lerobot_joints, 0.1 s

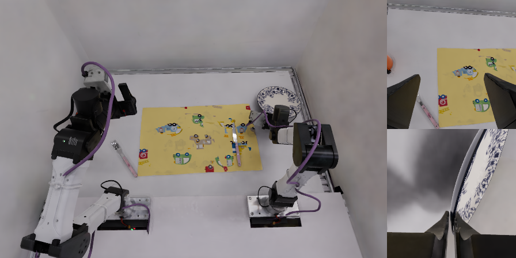R joints -5 99 34 27 5 -85, 399 -395 57, 77 -17 -61, 59 -14 79, 6. L joints -12 53 75 -43 -8 -13, 279 257 375, 93 -7 -37, -1 -99 16, 91. Camera -159 16 960, 49 0 -87, -2 -100 -1
{"right_j1.pos": -5.5, "right_j2.pos": 98.7, "right_j3.pos": 34.0, "right_j4.pos": 26.9, "right_j5.pos": 5.3, "right_j6.pos": -84.9, "right_grip.pos": 6, "left_j1.pos": -12.4, "left_j2.pos": 52.9, "left_j3.pos": 74.6, "left_j4.pos": -42.9, "left_j5.pos": -8.1, "left_j6.pos": -12.6, "left_grip.pos": 100}

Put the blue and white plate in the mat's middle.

{"right_j1.pos": -5.4, "right_j2.pos": 98.6, "right_j3.pos": 34.2, "right_j4.pos": 29.5, "right_j5.pos": 6.1, "right_j6.pos": -85.2, "right_grip.pos": 0, "left_j1.pos": -12.4, "left_j2.pos": 52.9, "left_j3.pos": 74.6, "left_j4.pos": -42.9, "left_j5.pos": -8.1, "left_j6.pos": -12.6, "left_grip.pos": 100}
